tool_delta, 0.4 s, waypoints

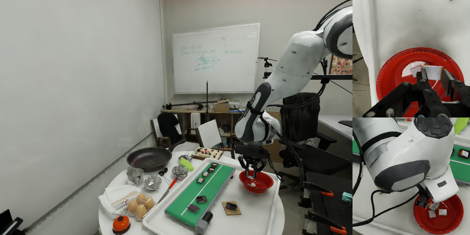R 353 503 778, 0 100 -2, -82 1 57, 26. Camera 604, -1 24 97, 100 4 0

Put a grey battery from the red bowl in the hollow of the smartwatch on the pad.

R643539511498491480474
